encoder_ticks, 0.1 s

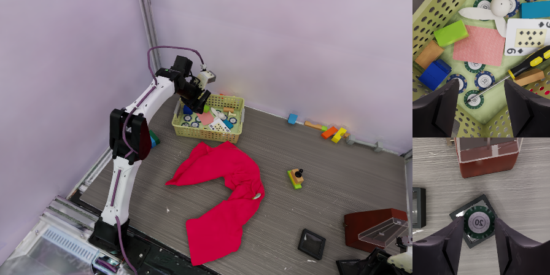R joints -35 52 31 -27 -21 -22, 228 -401 93, 72 -6 -69, -8 -100 0, 39. L joints 2 138 132 -50 21 27, 574 282 107, 53 -34 -78, -52 -86 2, 57. Camera -12 -10 803, 53 23 -82, 40 -92 0
1647,2635,2401,1739,1806,1802,39,2075,3620,3551,1476,2287,2351,57

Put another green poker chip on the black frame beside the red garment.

1641,2643,2368,1752,1801,1783,28,2075,3647,3537,1502,2272,2360,57
